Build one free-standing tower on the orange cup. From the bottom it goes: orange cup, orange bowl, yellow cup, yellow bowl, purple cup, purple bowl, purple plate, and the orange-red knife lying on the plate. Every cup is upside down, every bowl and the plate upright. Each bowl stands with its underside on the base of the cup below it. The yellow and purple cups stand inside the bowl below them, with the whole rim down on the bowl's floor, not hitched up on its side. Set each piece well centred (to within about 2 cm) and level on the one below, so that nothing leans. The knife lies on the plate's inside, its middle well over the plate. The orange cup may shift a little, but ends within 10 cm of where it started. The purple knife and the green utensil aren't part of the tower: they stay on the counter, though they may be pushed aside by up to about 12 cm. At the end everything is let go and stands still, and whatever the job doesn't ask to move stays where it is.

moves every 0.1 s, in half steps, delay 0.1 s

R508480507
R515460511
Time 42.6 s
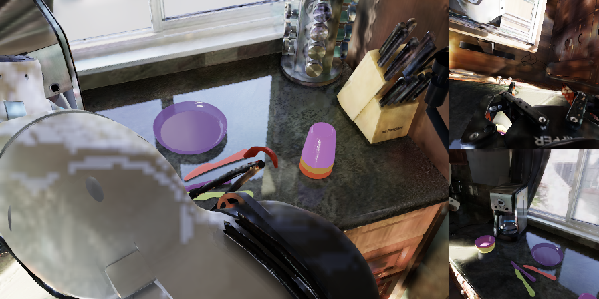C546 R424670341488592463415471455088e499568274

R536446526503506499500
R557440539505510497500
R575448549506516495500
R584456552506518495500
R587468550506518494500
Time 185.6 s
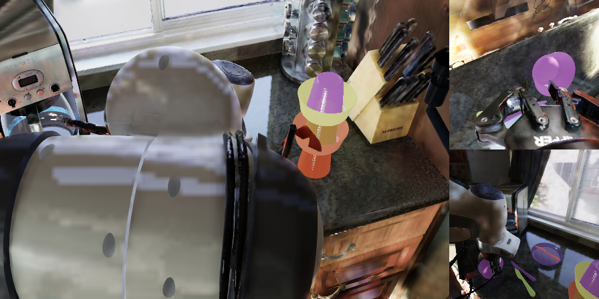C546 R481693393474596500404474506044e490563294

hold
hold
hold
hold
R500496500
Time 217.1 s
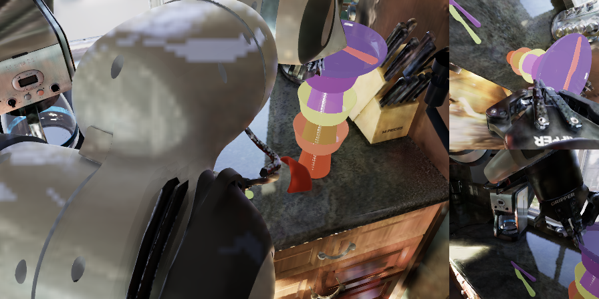C546 R543632426525589539549453574005e483564290

R498504493
R498502493
R498500493
R497498495
R497496495
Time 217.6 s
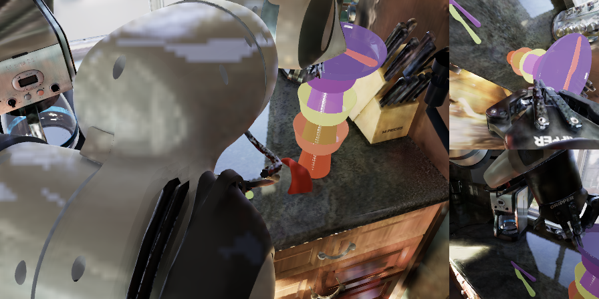C546 R543633426525588539549453574005e483564289

R497496497
hold
hold
hold
hold
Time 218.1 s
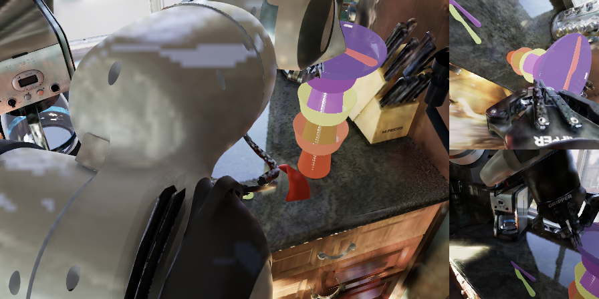C546 R543632425525588540549453574005e483564288

hold
R499500502497500501528
R499500502497500501528
R500500500497500501526
R500500500497500501517
R494482492497500501508
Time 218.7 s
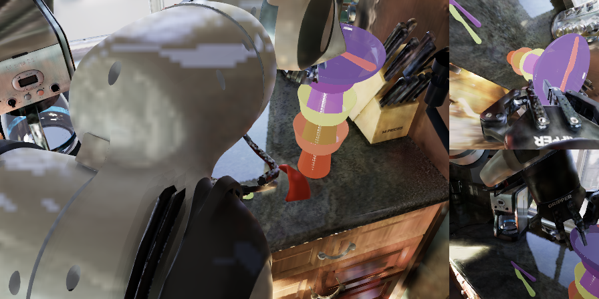C546 R543632425525588540549453574029e483564288

R490466486
R481448488499498502540
R472438489499498502540
R463444503499498502540
R461452517499498502540
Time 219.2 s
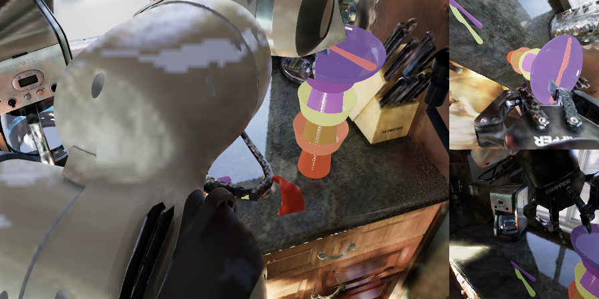C546 R541626424525588540549453574050e482564286

R462468528497500501533
R469478532497502501524
R479490527497502501516
R485494527497504501507
R490498526
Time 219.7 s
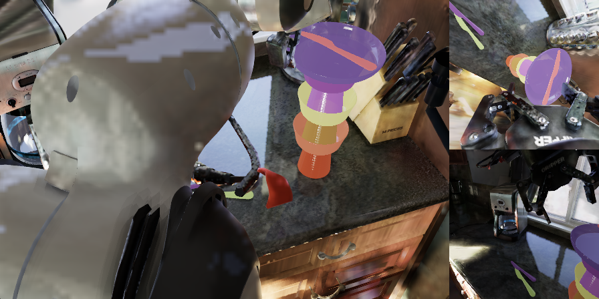C546 R535619427525588540547453574088e481564286

R490498524
R490500524
R489502522
R492502518
R493506517
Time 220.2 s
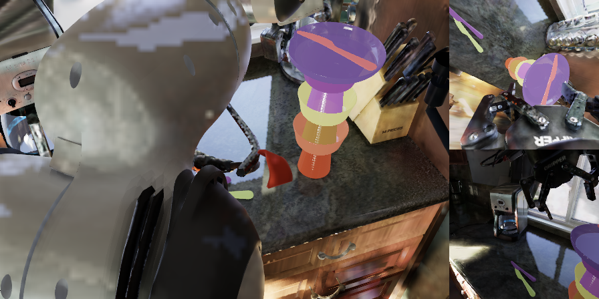C546 R533619430525588540547453574088e481564289

R496510513
R496510511
R499508510
R500504508
R501502509
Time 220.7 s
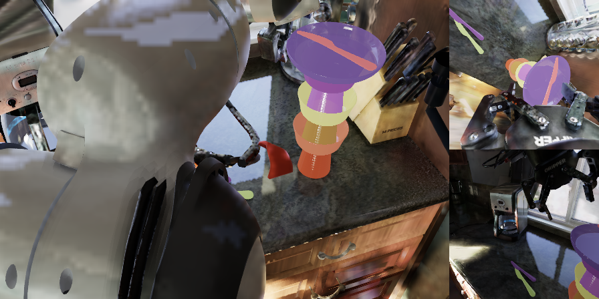C546 R532620431524589540548453575088e481564290

R501502509
R501502509
R503502505
hold
hold
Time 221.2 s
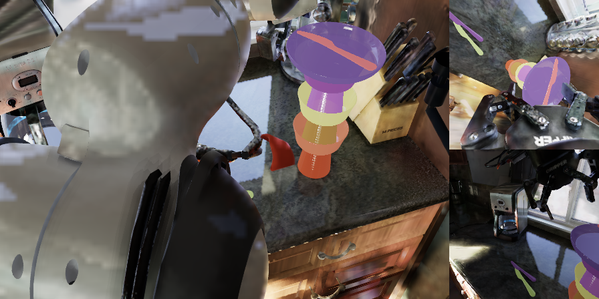C546 R532620432524589539549454574088e482564291

hold
hold
hold
hold
hold
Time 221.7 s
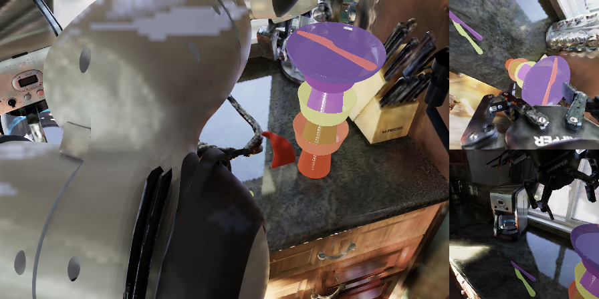C546 R533620432525589539549454574088e482564291

hold
hold
hold
hold
hold
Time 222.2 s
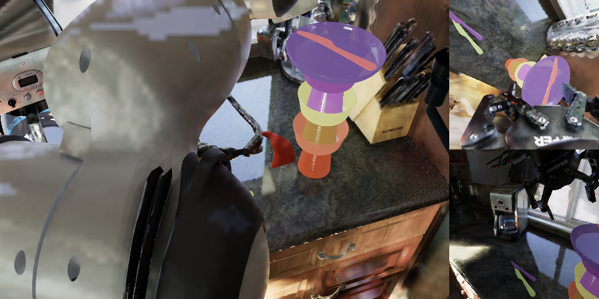C546 R533620432525589539549454574088e482564291

hold
hold
hold
hold
hold
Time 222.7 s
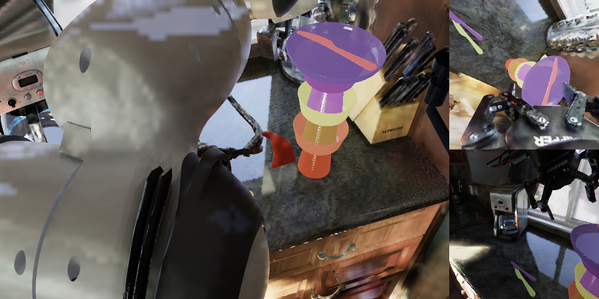C546 R533620432525589539549454574088e482564291

done
